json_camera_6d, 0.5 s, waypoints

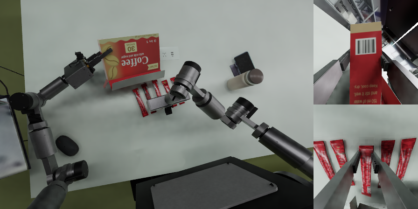R 26 1 714, -12 12 99, -95 28 -15, 22. L -190 -208 558, 76 -63 14, 50 43 -75, 45. Base. Camera 723, 13 -9 -99
{"right": {"position": [0.026, 0.001, 0.714], "rotation": [0.295, 0.952, -0.076, -0.948, 0.282, -0.150], "gripper": 0.022}, "left": {"position": [-0.190, -0.208, 0.558], "rotation": [-0.418, -0.641, -0.644, 0.497, 0.432, -0.753], "gripper": 0.045}, "base": [0.000, 0.000, 0.000]}

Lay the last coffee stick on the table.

{"right": {"position": [0.029, 0.008, 0.720], "rotation": [0.318, 0.943, -0.102, -0.941, 0.301, -0.154], "gripper": 0.038}, "left": {"position": [-0.190, -0.208, 0.558], "rotation": [-0.419, -0.639, -0.645, 0.499, 0.431, -0.752], "gripper": 0.039}, "base": [0.000, 0.000, 0.000]}
